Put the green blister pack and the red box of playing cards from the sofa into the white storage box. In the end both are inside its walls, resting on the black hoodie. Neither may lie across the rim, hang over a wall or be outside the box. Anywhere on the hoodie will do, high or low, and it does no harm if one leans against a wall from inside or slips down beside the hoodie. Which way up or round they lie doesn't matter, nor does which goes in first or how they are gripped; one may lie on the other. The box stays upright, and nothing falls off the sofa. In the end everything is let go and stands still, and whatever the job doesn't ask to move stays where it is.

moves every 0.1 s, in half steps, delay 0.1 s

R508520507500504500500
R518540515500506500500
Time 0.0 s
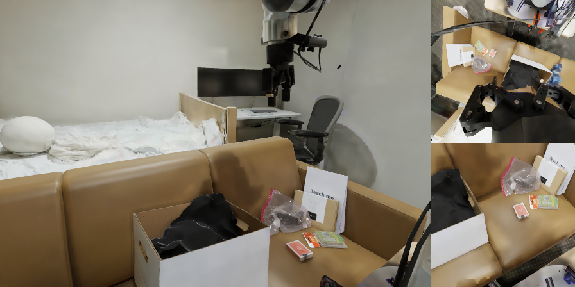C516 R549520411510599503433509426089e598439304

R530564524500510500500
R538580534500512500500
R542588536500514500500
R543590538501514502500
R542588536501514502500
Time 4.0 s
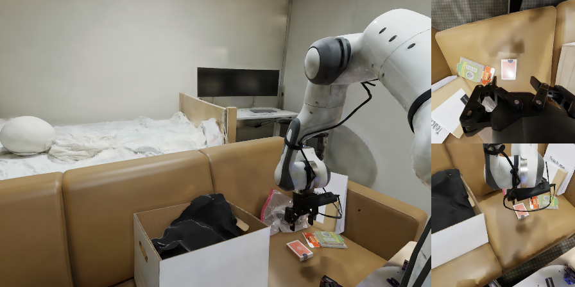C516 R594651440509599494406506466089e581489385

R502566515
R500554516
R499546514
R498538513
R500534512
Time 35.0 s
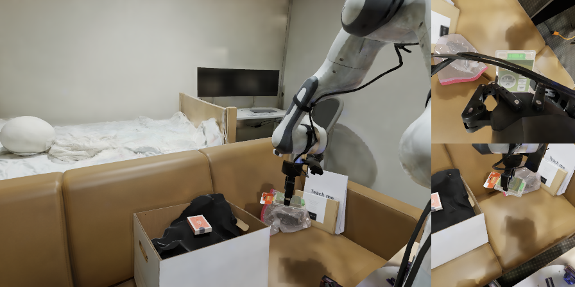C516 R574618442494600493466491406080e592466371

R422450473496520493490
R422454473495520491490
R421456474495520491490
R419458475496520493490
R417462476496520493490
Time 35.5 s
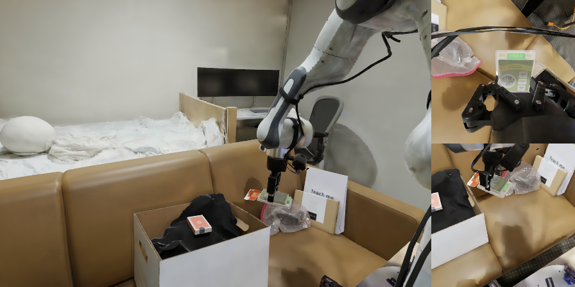C516 R557612437495600492456491411080e584462366

R416464474494520494490
R416466474494520494490
R414470475494522494490
R411472477496522493490
R407474479496520493490
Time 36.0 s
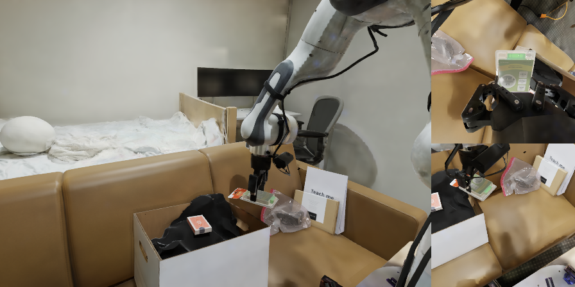C516 R541609431496599491447490415080e577460363

R404478481496520493490
R403480484494520494490
R403482484494520494490
R401486485494520494490
R400490486496522493490
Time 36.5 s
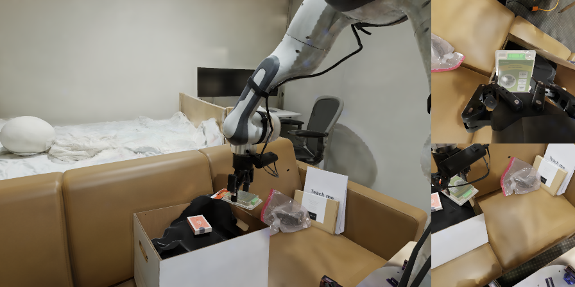C516 R524606425496599490439490421080e570460360

R398496487496522493490
R398500487494520494490
R399502489494520494490
R399504489494520494490
R397508490494522494490
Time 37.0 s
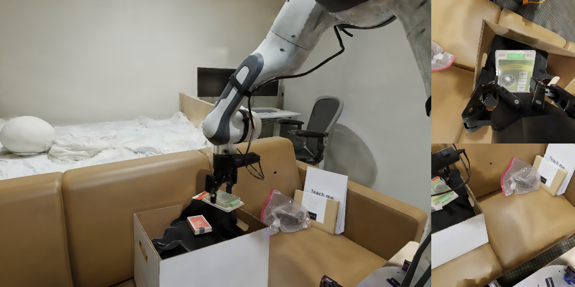C516 R505605419497599489431489428080e562462358

R396512488494522494490
R396516488496520493490
R397526490496520493490
R399532489495520491490
R405546492495520491490
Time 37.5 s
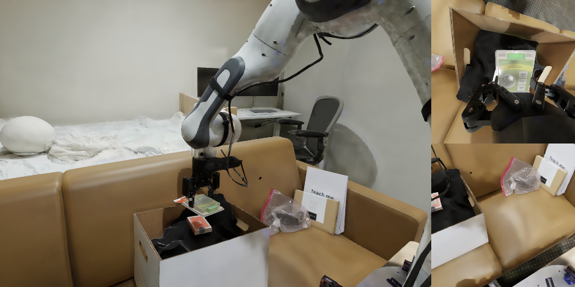C516 R489607414496599488425489435080e556466358

R412552495495520491490
R436544505496516493490
R449546508498516492490
R459544512498514492490
R462542510498514492490
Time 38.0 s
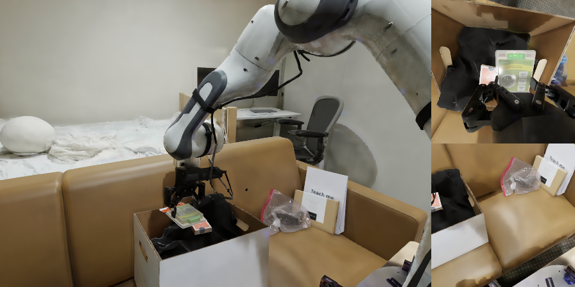C516 R476615410496599486420488442080e548474360

R464538509498512492490
R474528511500510493490
R479524512500508493490
R482522513500508493490
R482520513500508493490
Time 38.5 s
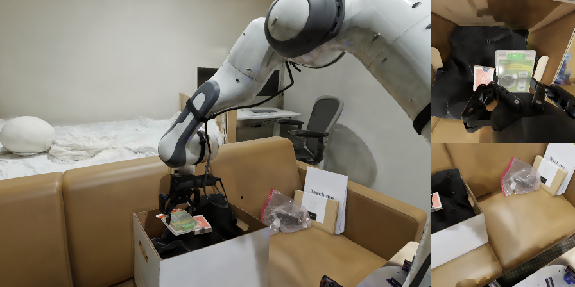C516 R472621409496599484417488445080e545480362

R482522513500508493490
R482524513500508493490
R484524512500508493490
R484520512500508493490
R486516512501506495490
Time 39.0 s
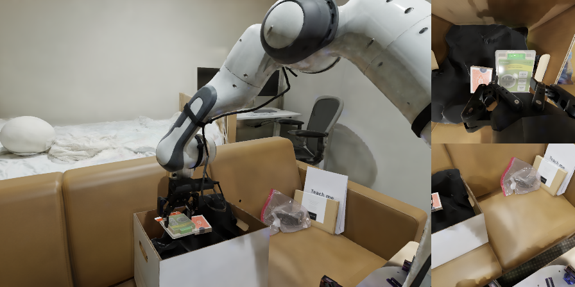C516 R471624409496599484416488447080e543482362

R489510513501506495490
R490506515501506495490
R490504515503504494490
R492504514503504494490
R493506508501504495490
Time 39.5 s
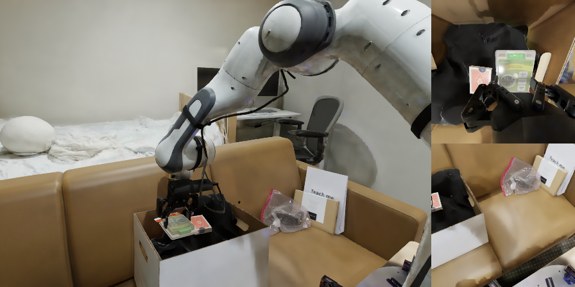C516 R470625410496599484415488448080e542484363

R496504505
R499502503
R502500503
R504500502
hold
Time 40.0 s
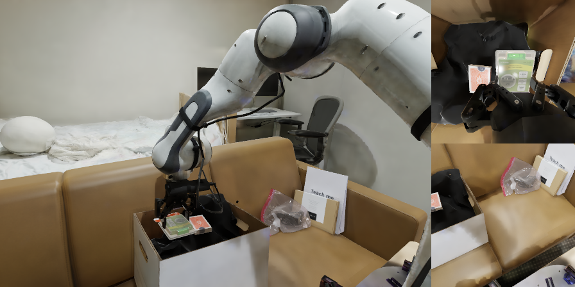C516 R469625411498599485414490449080e541485362

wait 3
R502504499
R502510499
R502512499
R500516500
R498518501
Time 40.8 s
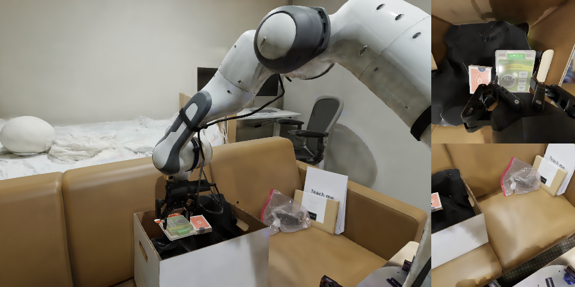C516 R470626410498599484414491449080e541486362

R498514504
R496516505
R494518506
R494514506
R494518506
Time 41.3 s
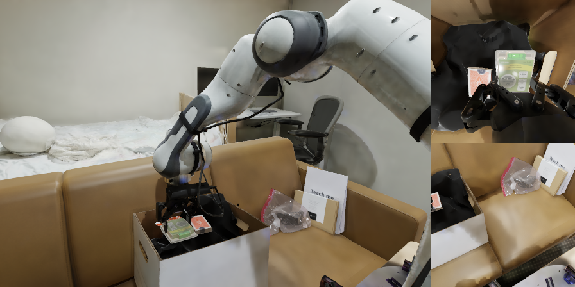C516 R470629410499599484414491449080e540487363

R492518507
R492516507
R492518509
R492520509
R492518509
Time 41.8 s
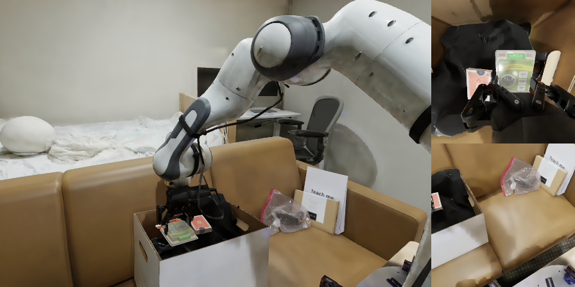C516 R471631409500599483414491450080e540489363

R492520509
R492520509505498504490
R492518509505498504490
R492522509505498504490
R492526509505498504490
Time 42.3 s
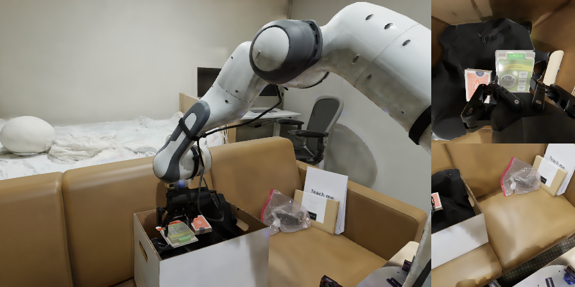C516 R471633409500598483414491450080e539490364

R500500500500500500490
hold
hold
hold
hold
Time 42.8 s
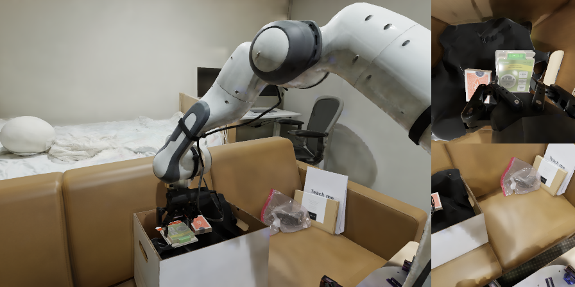C516 R471633409500598482414491450080e539491364

R500500500500500500514
R500500500500500500510
R500500500500500500510
hold
R501488502
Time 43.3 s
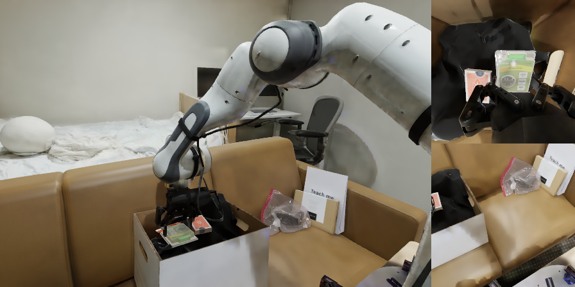C516 R471633409500598482414491450089e539490364

R500476504
R501444506
R503412510
R509372504
R517342497
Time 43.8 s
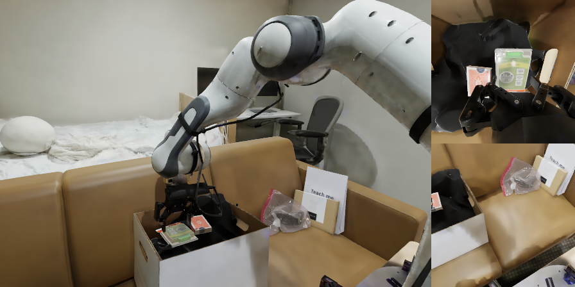C516 R469627411500599483414491450089e540487363

R525326483
R532322472
R534362467
R532404468
R528452472
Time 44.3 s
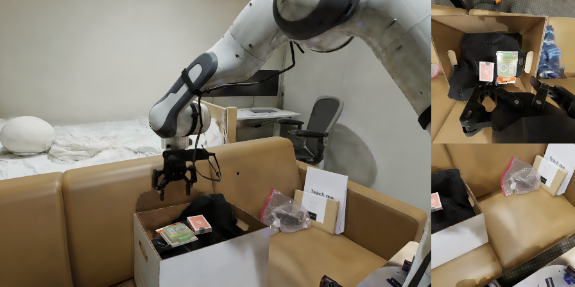C516 R469599412500599484414492449089e546472356

R523484475
R517498481
R514500485
R509496488
R508494491
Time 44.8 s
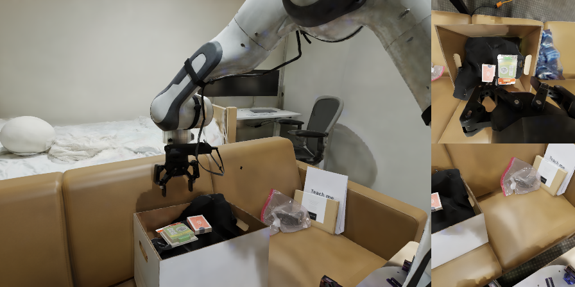C516 R472595410501599483414493449089e549468354

R506492490
R502492492
R500494493
R498498497
hold
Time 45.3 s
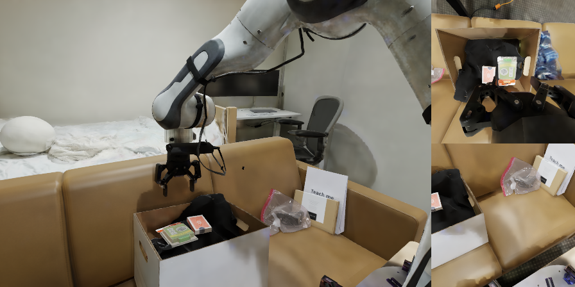C516 R473594408501598482414491450089e550467354

R498504504
R498504504
R498504504
R498502504
R498502504
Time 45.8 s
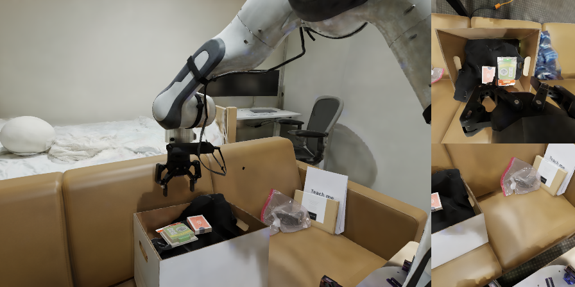C516 R473594408500598482414491450089e550466354

hold
hold
hold
hold
hold
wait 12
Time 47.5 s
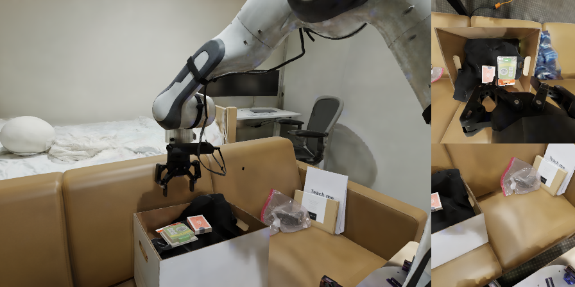C516 R473595409500598482414491450089e550467354

hold
hold
hold
hold
hold
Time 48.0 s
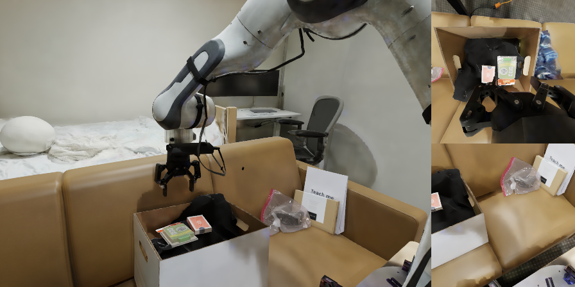C516 R473595409500598482414491450089e550467354

done
